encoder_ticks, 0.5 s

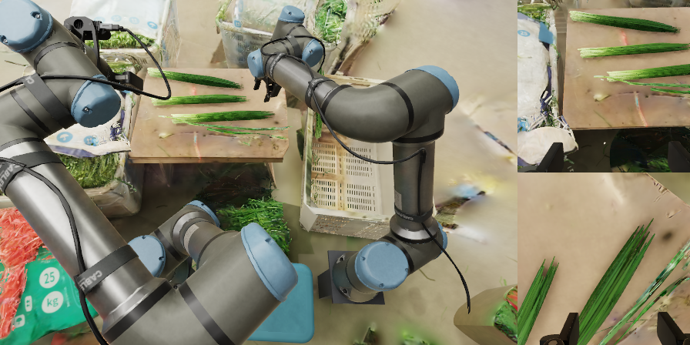R joints -60 -126 -74 -70 109 86, 646 11 120, -17 26 -95, -83 -56 -1, 69. L joints -45 -55 -110 -86 73 40, 374 370 409, 46 0 -89, 2 -100 1, 88. Camera -131 26 956, 46 -1 -89, 2 -100 2
1364,612,1208,1250,3292,3025,69,1532,1423,799,1070,2875,2502,88

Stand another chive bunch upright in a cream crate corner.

1426,604,1109,1562,3421,3425,69,1532,1423,799,1070,2875,2502,88
